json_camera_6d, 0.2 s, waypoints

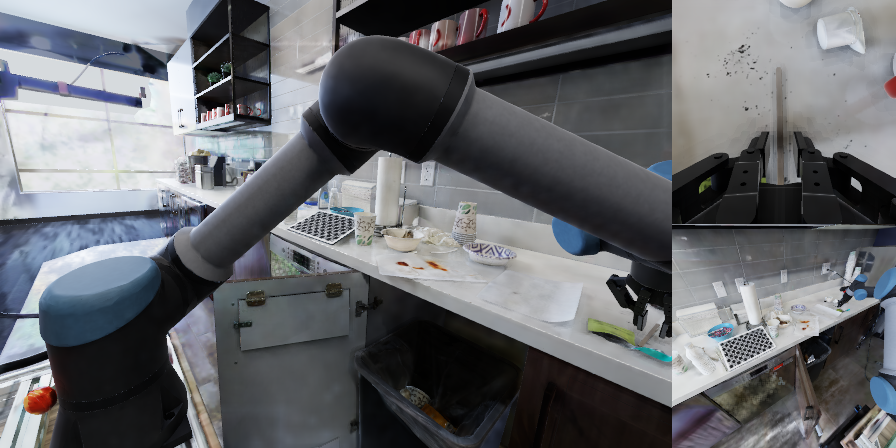R 574 180 494, 32 85 41, 52 20 -83, 21. Camera 294, 3 -98 -22
{"arm": {"position": [0.574, 0.180, 0.494], "rotation": [0.793, -0.479, 0.376, 0.516, 0.201, -0.833], "gripper": 0.021}}

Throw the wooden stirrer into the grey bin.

{"arm": {"position": [0.574, 0.182, 0.495], "rotation": [0.792, -0.480, 0.376, 0.516, 0.199, -0.833], "gripper": 0.021}}
